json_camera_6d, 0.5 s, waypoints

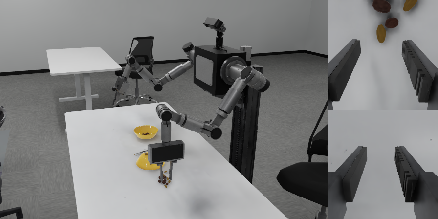R -332 -40 2198, -40 90 18, -33 -32 88, 24. L 9 316 1525, 0 94 34, 95 -11 30, 35. Camera 869, 0 -94 -34
{"right": {"position": [-0.332, -0.040, 2.198], "rotation": [-0.855, -0.290, -0.430, -0.335, -0.325, 0.885], "gripper": 0.024}, "left": {"position": [0.009, 0.316, 1.525], "rotation": [-0.318, -0.319, 0.893, 0.948, -0.108, 0.299], "gripper": 0.035}}

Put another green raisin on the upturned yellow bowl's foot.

{"right": {"position": [-0.332, -0.040, 2.198], "rotation": [-0.855, -0.290, -0.430, -0.334, -0.325, 0.885], "gripper": 0.025}, "left": {"position": [0.009, 0.349, 1.535], "rotation": [-0.363, -0.315, 0.877, 0.932, -0.121, 0.342], "gripper": 0.020}}
